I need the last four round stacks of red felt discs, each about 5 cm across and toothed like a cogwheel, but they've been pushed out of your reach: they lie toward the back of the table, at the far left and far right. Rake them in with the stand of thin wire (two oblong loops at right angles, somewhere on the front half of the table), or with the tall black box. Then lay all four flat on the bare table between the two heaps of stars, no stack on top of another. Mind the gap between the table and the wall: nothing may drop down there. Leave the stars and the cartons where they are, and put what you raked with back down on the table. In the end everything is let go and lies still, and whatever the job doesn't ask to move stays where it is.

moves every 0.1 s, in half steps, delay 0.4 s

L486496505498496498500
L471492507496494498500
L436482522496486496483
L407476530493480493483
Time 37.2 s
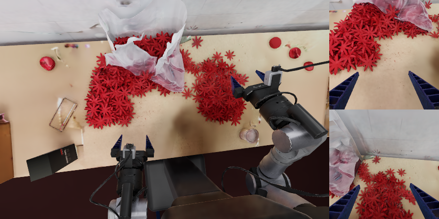C583 R597662293479557580597502524104e616660189 L492697232503559580600498497103e490633114

L384468542491474493476e431532548
L373466547491470493483e424536564
L371466553491466493477
L371474555489462493484
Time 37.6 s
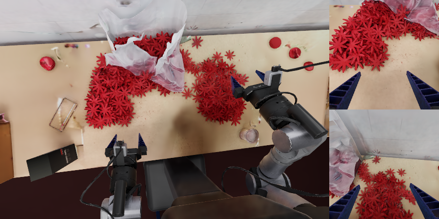C583 R597662293479557580597502524104e616660189 L479696235498564577599494508088e485637119

L376478565488458497479
L379482570486452497485
L411494576486448501488
L435506581487446507494
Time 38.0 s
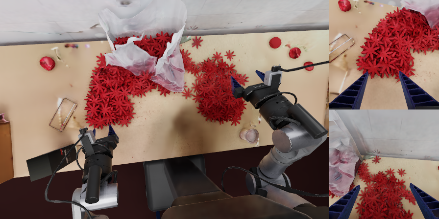C583 R597662293479557580597502524104e616660189 L456691243486571569595489530061e473643132

L475524576489448507500
L490532565489448511500
L506536549491448511500
L507536535495446514500
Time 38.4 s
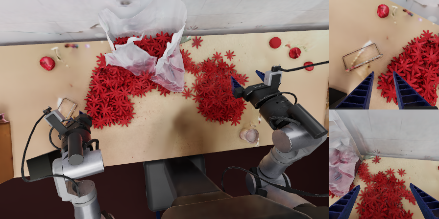C583 R597662293479557580597502524104e616660189 L433689256461577551576495565040e465651160

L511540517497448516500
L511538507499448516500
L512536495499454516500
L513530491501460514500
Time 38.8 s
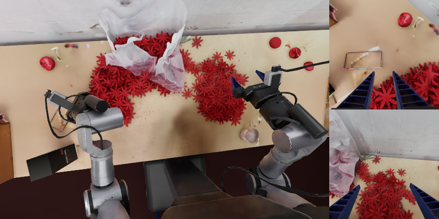C583 R597662293479557580597502524104e616660189 L429696268436574522537505593038e475653190

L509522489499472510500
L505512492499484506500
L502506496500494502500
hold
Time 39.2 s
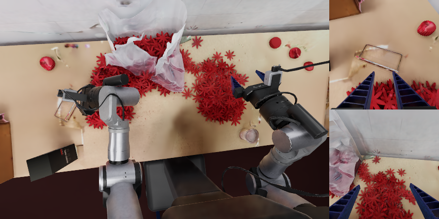C583 R597662293479557580597502524104e616660189 L431702268425566500505507600038e484651204

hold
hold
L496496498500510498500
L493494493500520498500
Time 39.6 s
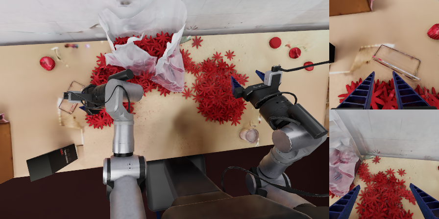C583 R597662293479557580597502524104e616660189 L431704267423563491494507600038e487648209

L482494480502536496500
L478494478503550494500
L473496469502556496494
L474498472504560496494e426504361
L473506469504560500495e422484359
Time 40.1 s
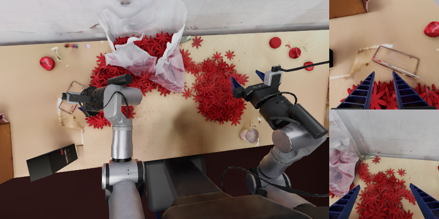C583 R597662293479557580597502524104e616660189 L431704266423564501507507600038e484652201

L475512470504562502500
L481524470504556502500
L476526472503548506500
L486524481502534504500
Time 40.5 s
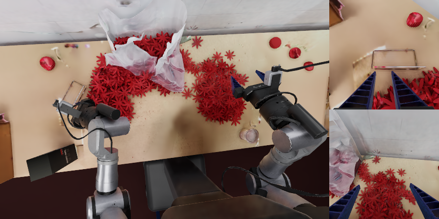C583 R597662293479557580597502524104e616660189 L425704262433567533548504588033e471655175

L489520483500518504500
L497510494500508502500
L499506494
hold
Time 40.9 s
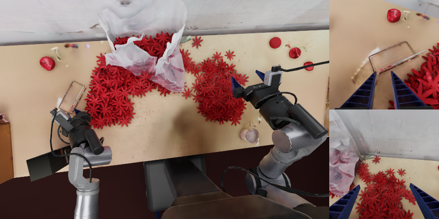C583 R597662293479557580597502524104e616660189 L421708258450563559578503562031e460647154

hold
hold
L498510498502504502500
L496516498506506505500
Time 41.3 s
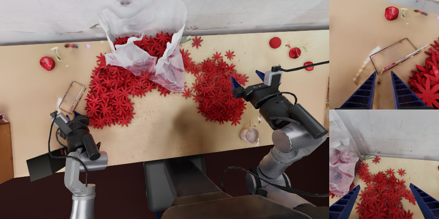C583 R597662293479557580597502524104e616660189 L420709257453563562581504558031e458645151

L492530495507508509500
L488538497509510511500
L486534501505508507500
L485526507504504502500
L488512517504504502493
L491510513502502500493
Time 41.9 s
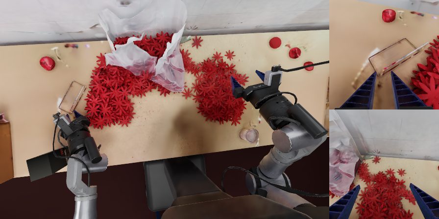C583 R597662293479557580597502524104e616660189 L420713257454557568585505553031e460647150

L493504509502502500472
L498502504500500500475
L498500502500500502490
L500500502500500500496
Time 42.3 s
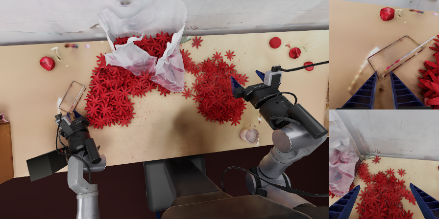C583 R597662293479557580597502524104e616660189 L417718259455554572587506550025e462649151

hold
hold
hold
hold
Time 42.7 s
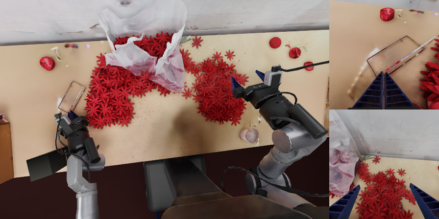C583 R597662293479557580597502524104e616660189 L416718259455553572587507549005e462649152

hold
L498482502
L495464506
L478444526500492498496
L464436543497484494496
L460436561499484492496
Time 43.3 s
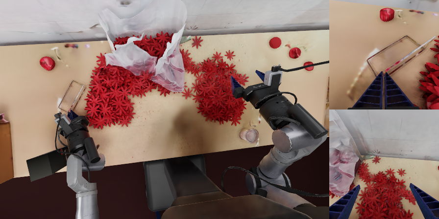C583 R597662293479557580597502524104e616660189 L417718260455554572587506549005e461648153

L458446563499484492496
L466466543499486494496
L477476528500492496496
L489492509
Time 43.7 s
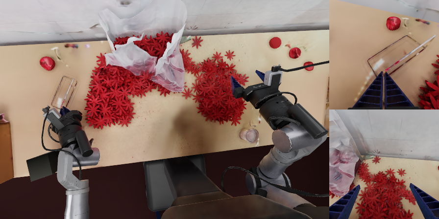C583 R597662293479557580597502524104e616660189 L411708265452557566582503557005e455644157

L494494503
L496498502
L496496502
L498496502
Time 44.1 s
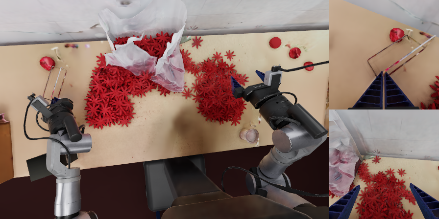C583 R597662293479557580597502524104e616660189 L406702273449560562577500563005e450642167

L498496502
hold
hold
L491498511498496498496
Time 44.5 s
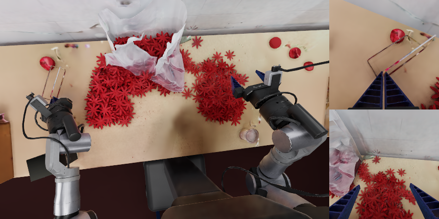C583 R597662293479557580597502524104e616660189 L405702273449560562577500564005e450641169

L484498523496494496496
L468496547493486489496
L454498564491478485496
L451490572493478485496
L456498560491480485496
L466514541493486489496
L479528530497490492496
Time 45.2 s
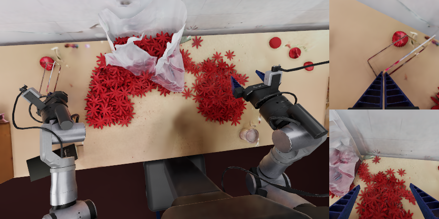C583 R597662293479557580597502524104e616660189 L400701280449566555572498569005e449640179

L491546509496494496496
L498546502
L507538487496500500496
L514522479496502498496
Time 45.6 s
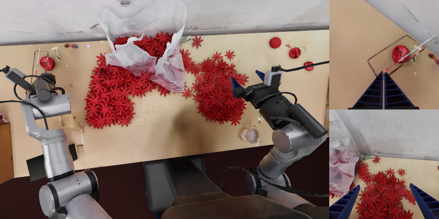C583 R597662293479557580597502524104e616660189 L392702292449572546563495577005e452633201

L527508464494506497496
L532498451492508499496
L541492447492512497496
L547490442492512497496
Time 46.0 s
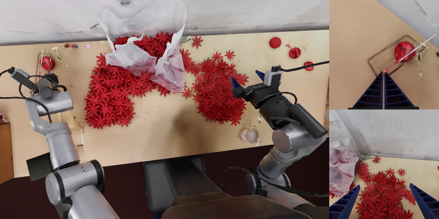C583 R597662293479557580597502524104e616660189 L393709292449574545562495578005e456633206

L546490438492512499496
L550492438492512497496
L546490440492510497496
L543490444492510497496
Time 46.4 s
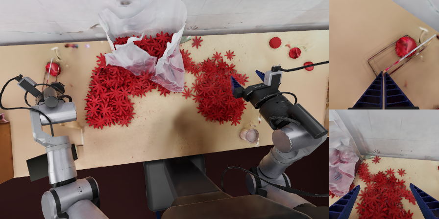C583 R597662293479557580597502524104e616660189 L400708282453577543567499574005e451637192

L532494459494508497496
L521498472496506498496
L509500485
L501502494
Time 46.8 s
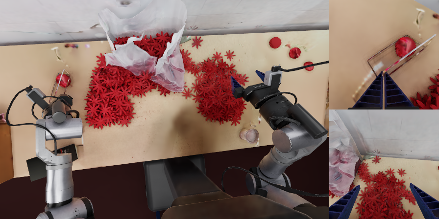C583 R597662293479557580597502524104e616660189 L411706268459581542573502568005e447638177

hold
hold
R498502498500496500495 L498486502
R496504496500494502495 L496470504
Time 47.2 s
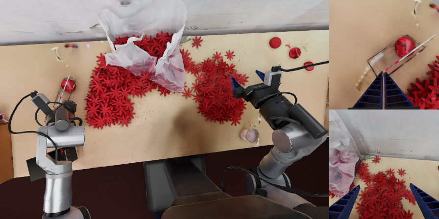C583 R597662293479557580597502524104e616660189 L413705265460582542575503566005e446637173

R499510492502490504486e554494481 L499442514502502502496
R497514490502486504488e573488474 L503426516502504502496
R497522484500484502483 L525440508507516507496
R491518483501484506488 L547464496513526509496
R495518484499484506482e550486474 L576484479515540511496
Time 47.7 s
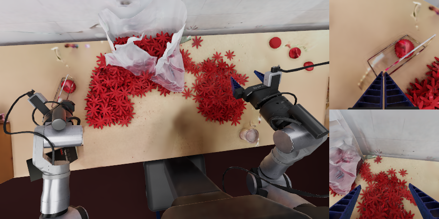C583 R595662292474555579596504529094e619659187 L413699265460582541575503566005e444635172

R495520484499484506488e556482479 L592482478519548516496
R492522481499482506483 L603486473521550516496
R490522479497482510488 L607488475521552516496
R490520477495480512483 L611490476521552516496
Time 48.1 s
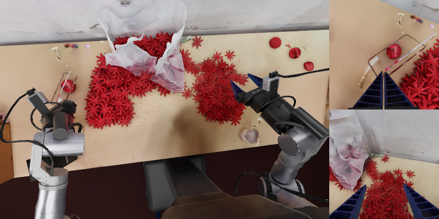C583 R594665289463553576592507540075e628658183 L420690266463576553584503554005e443632165

R488524475495480514488 L612490478519550514496
R483524468490480517487 L616490484519550510496
R477526460484480521492 L619490491521552510496
R477522460482482522500 L623492497521552510496
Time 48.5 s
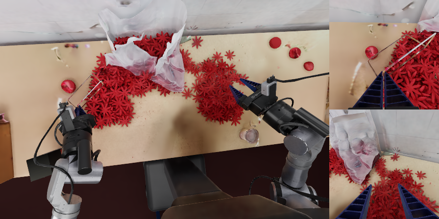C583 R590669285449551569584513553053e637655179 L441686262478562576598510520005e445630147

R479520460480484524500 L628492503519552508496
R483514462480484524500 L626492507522552506496
R485510465480484524500 L624490507524552506496
R489508467482484524500 L620494501524552506496
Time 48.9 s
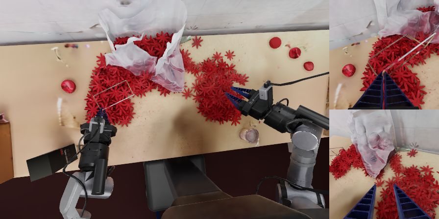C583 R585673277431547555571529564037e641653177 L465683261506547588597519484005e448627139

R491508467482484524500 L618492500524552506496
R495506469482484526500 L615494498525552508496
R495504469484484527500 L615492496526552506496
R498504476484486523500 L607494493524548506496
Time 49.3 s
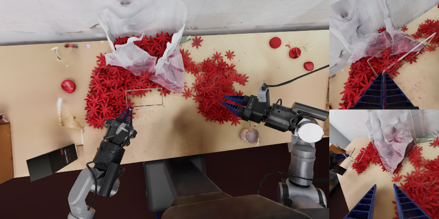C583 R580675267415538537552553566037e642652179 L496679262542531585580532449005e445628146

R498502478486488521500 L601492495524546506496
R498500482490490517500 L583494495520538506496e497506578
R497502486491492513500 L567494496516530503496e502502568
R497500490493496509500 L545498496508520503496
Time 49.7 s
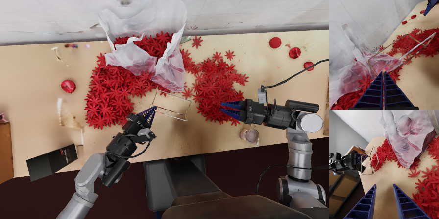C583 R578676261406526524535568565037e641652182 L517678261568521571558545432005e442630159

R497500494497498506500 L528500498506512503496
R498500496 L512502497502506500496
L504502498
hold
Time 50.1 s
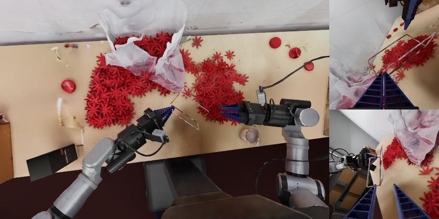C583 R578676258403516516522576561037e641653186 L533676261583515554537557427005e442632173

hold
hold
hold
hold
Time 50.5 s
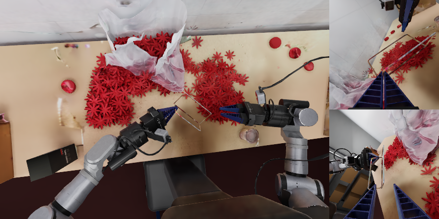C583 R578676257402515515521576561037e640653186 L535676260585515551534558426005e442632176

hold
R482502500498498498500
R462504503496496498500
R447504503496496498500
R444508501
R454506500500498500493
R466506501500498500493
R482504502500500500466
R494502499500500500469
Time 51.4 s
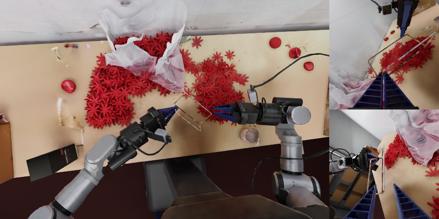C583 R568677257402516512521578559037e637654188 L536676260585515551534558426005e442632176

R502502500500500500484
hold
hold
hold
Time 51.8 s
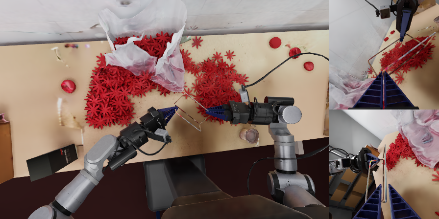C583 R564678257402516511520578560010e634655188 L536676260585515551534558426005e442632176

hold
R500500500 L500498500500500500534
L500498500500500500534
R515498507498502498497 L491498493502500500523
R529498513494504495497 L479496488502500500505
R551492533485516485497 L460498480498498500500
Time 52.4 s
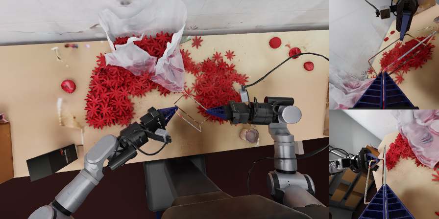C583 R564678257402516511520578560004e635655188 L536676260585515551534558426014e442632175

R566490548478524474497 L446496477496496500500
R565484554477528470497 L440508495490488501510
R559482555475530468497 L443518513484480499510
R553480557475530468497 L431528530478470498517
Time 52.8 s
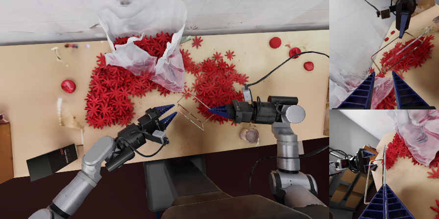C583 R570678260404523515527581552004e638653189 L531675258585514551535558426037e441630173

R551480557475530468497 L418536539474464498513
R553484559475532468497 L408534542472460498518
R555488563475536468497 L404534542470458497512
R556494567478542472497 L404530540472458496514
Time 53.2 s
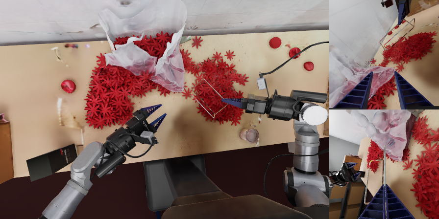C583 R584676272418549528556579524004e647647193 L518678261577519561546549426052e438626167

R556498571482546476497 L402528537474458494510
R558506571486550479497 L396526535476458494511
R558510573490552481497 L393526535476458494507
R554516569493554485497 L389522530479456492506
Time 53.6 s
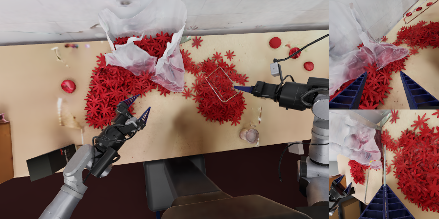C583 R596674285442573537575565490004e652640203 L498685270556532576569532435073e438625164

R552518569497554486497 L387516530481454492500
R548522567501554488497 L387518524481454490500
R546522566503556490497 L390516522483454490500
R548528565507556493497 L394518521483454492500
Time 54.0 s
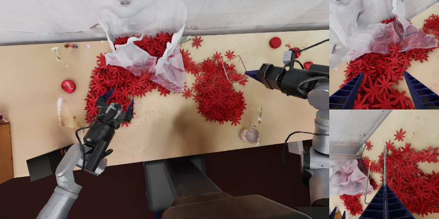C583 R608676299467582546573553457004e651637211 L479690277536542583586519453084e438624163

R552528567510554495497 L402520515483454490500
R563534564514554497497 L409524512483454490500
R571534565518554500497 L411528508483454492500
R579538559524550502497 L417530505483456492500
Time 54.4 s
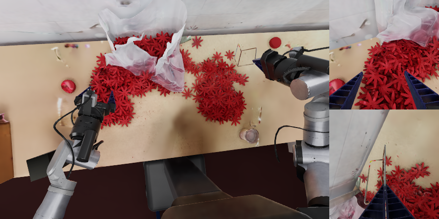C583 R621681313497583555552548430004e644638217 L455694282510553584598507484086e438626164

R587538560532548505497 L422532501483454492500
R590542550536542507497 L430532500483456492500
R589540542536534507497 L438532498483460492500
R576536529532524507497 L450528498486468495500
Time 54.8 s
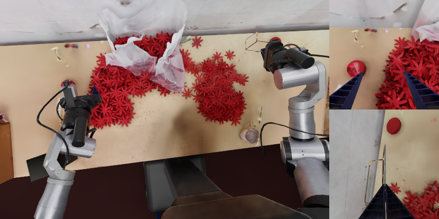C583 R636687327523575562522558421004e636641221 L436699284486564576598501518086e441630170

R561530519528518506497 L462524497490476497500e521518536
R537520511518510504497 L476518496492484497500e518514524
R522514506510506503497 L484510497494488497500
R507502507506502501497 L492504499
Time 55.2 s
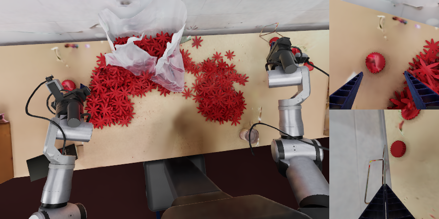C583 R654694338539558571498578437004e630643221 L422706283469574560588499547086e444634179

hold
hold
hold
hold
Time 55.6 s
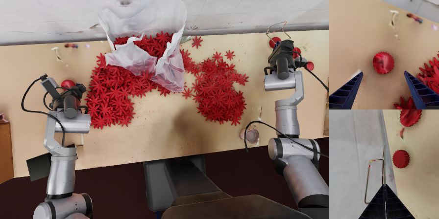C583 R662698341543550575492585448004e628643222 L417709283464577552582500557086e447636184

hold
hold
hold
R502516498 L495510506
R502532498 L491522511
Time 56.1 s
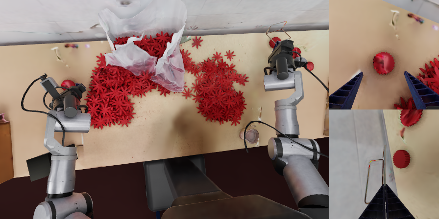C583 R662698341543550575492585448004e628643223 L417709283464577552582500557086e448637185

R503548492500498502497 L488532519
R503552490 L484538521
R493536469 L486534519
R476516452498498502497 L491530513
R469500439 L493524511500500500494
R464496431 L495520508500500500494
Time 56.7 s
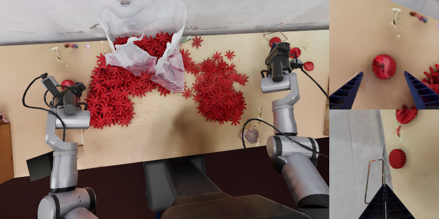C583 R662704341542549576492586449004e626643223 L415714286464577552582500557086e450638189

R456496426500498500497 L498508504502500500460
R459496424498496502497 L500502502500502500460
R459496424e507522416 L500502500500502500460
R461496424 L498500500500500500460
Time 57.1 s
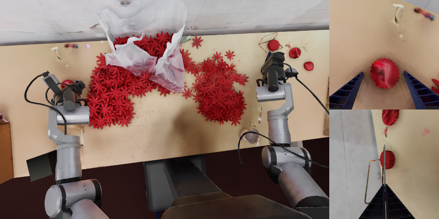C583 R658708330541550576492585448004e626650211 L413720288463577552582501557083e453638194

R460498428 L498500500500500500460
R464498433498498500497 L498500500500500500460
R477482462e521498464
R491468491e535492491
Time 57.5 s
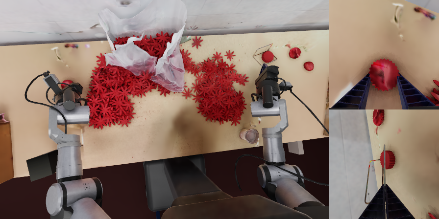C583 R649707314540551576492585447004e626657194 L413721289464577552582500557050e454638195

R504444520
R515432533
R540452544506502497497
R561490542506506497497
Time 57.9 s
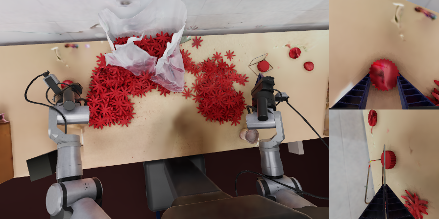C583 R644705303540552575492584446004e626658184 L413721288464577552582500557050e454638195

R589524542504508496497
R609526556507508493497
R622522551501510494497
R622508551500508500497
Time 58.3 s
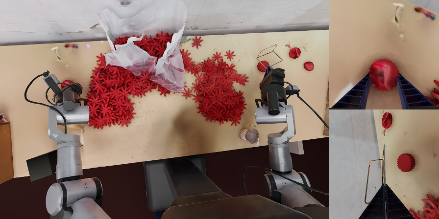C583 R649696311541550576493585448004e632656190 L413721288464577552582500557050e454638195

R609494544500506500497
R596496531498506500497
R563496520
R539498510500502502497
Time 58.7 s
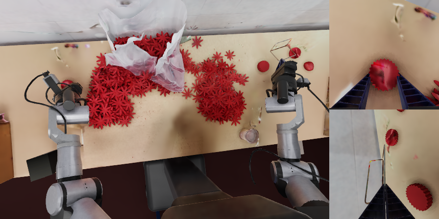C583 R671699322546546576492587451004e636651201 L413721289464577552582500557050e454638195

R514502505
R506500501
hold
hold
